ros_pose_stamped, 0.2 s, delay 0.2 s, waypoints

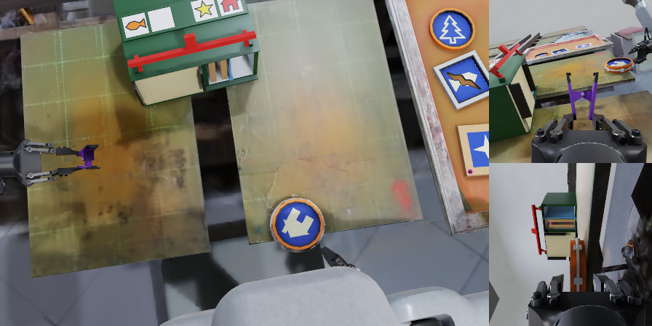R 158 -186 15, 83 55 0, 1 -1 -100, 49. L 426 291 129, -2 -93 -38, -98 9 -17, 30. Camera 112 5 1153, 24 -4 -97, -18 -98 0
right_pose: {position: {x: 0.1579, y: -0.1861, z: 0.0153}, orientation: {x: -0.625, y: 0.331, z: -0.338, w: 0.621}}
right_gripper: {position: 0.0489}
left_pose: {position: {x: 0.4259, y: 0.2905, z: 0.1286}, orientation: {x: 0.524, y: -0.644, z: 0.424, w: 0.362}}
left_gripper: {position: 0.0296}

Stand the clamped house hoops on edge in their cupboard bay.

right_pose: {position: {x: 0.1566, y: -0.1831, z: 0.0148}, orientation: {x: -0.621, y: 0.336, z: -0.337, w: 0.623}}
right_gripper: {position: 0.0500}
left_pose: {position: {x: 0.4258, y: 0.2905, z: 0.1284}, orientation: {x: 0.524, y: -0.643, z: 0.422, w: 0.366}}
left_gripper: {position: 0.0000}
